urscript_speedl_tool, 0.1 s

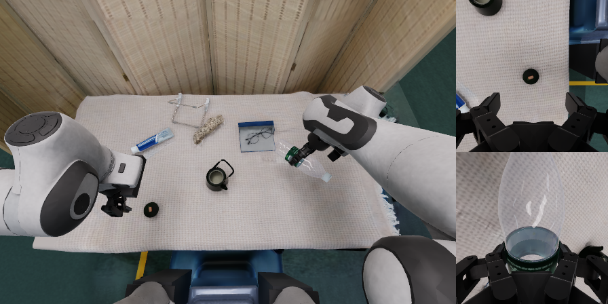R 257 722 301, -34 93 -16, -71 -37 -61, 59. L -274 572 135, -1 100 -5, -5 -5 -100, 85. Camera 861, -1 91 41, 100 1 0

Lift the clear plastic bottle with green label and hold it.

speedl(in_tool([-0.020, 0.052, 0.001, -0.28, 0.16, 0.63]), a=5) # right
rq_move(196) # right
speedl(in_tool([0.000, 0.000, 0.000, 0.00, 0.00, 0.00]), a=5) # left
rq_move(0) # left
